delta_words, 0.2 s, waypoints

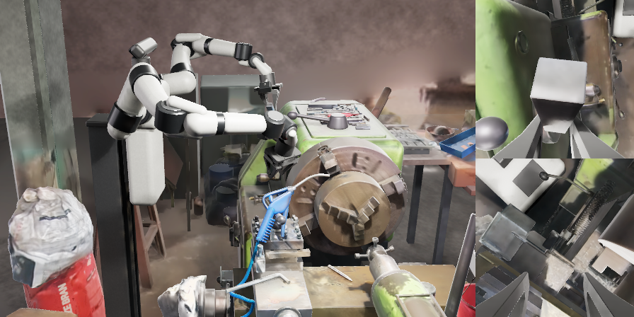R 120 630 1591, -21 93 31, 78 -3 62, 43. L 129 530 1991, 16 97 -18, -97 19 15, 21. Camera 610, 0 34 94, 100 0 0

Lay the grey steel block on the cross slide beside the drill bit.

R left 14 up 13 away 17 tipaway 5 cw 2 tipleft 3 open 1 L left 13 down 16 near 33 tipnear 5 ccw 3 tipleft 2 close 21
